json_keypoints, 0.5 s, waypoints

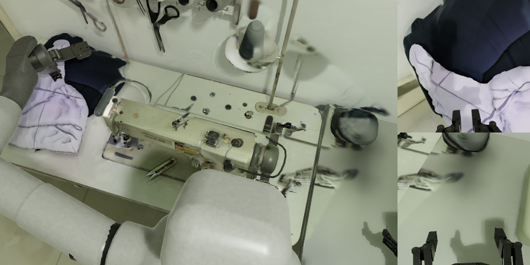R 262 -442 179, 78 28 -56, 35 -94 2, 72. L 475 652 181, 43 29 -85, -60 -61 -51, 14. Camera -35 22 1131, 40 12 -91, 28 -96 0
{"right": {"points": [168.5, -475.4, 246.2, 245.8, -398.8, 177.7, 278.3, -485.1, 180.0]}, "left": {"points": [422.6, 617.5, 283.4, 464.3, 641.6, 172.1, 485.1, 662.6, 189.8]}}

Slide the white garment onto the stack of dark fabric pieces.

{"right": {"points": [168.5, -475.4, 246.2, 245.8, -398.7, 177.7, 278.3, -485.2, 180.0]}, "left": {"points": [436.6, 602.6, 258.5, 491.8, 621.5, 152.2, 497.7, 652.2, 166.3]}}
